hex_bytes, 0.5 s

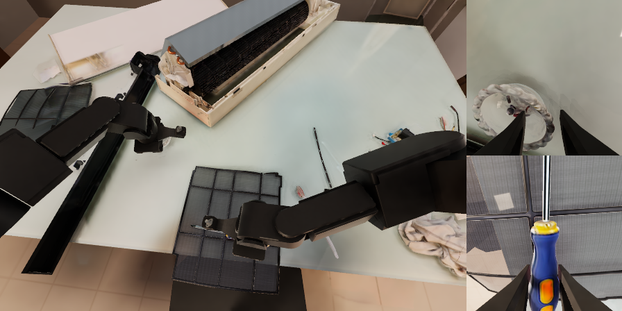R 41 548 80, -1 100 0, 19 0 98, 30. L -233 548 355, 0 97 23, 6 23 -97, 37. Base. Camera 582, 0 87 50, 100 0 0

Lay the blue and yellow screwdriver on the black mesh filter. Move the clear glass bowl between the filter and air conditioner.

7F67ED80B82B7F18098C37F882481A7F27F57FE9FD800800800
